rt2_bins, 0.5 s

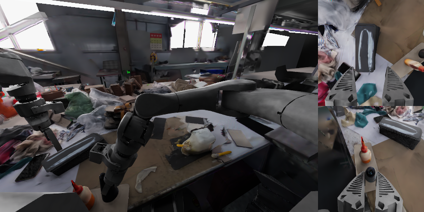R 16 230 101, 5 43 -90, 99 -11 0, 42. L 173 551 173, 0 -1 -100, -55 -84 1, 119. Base. Camera -239 23 587, 90 -1 -45, -1 -100 0

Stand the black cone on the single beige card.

0 124 130 104 128 128 130 225 128 128 128 128 128 128 1 128 128 128
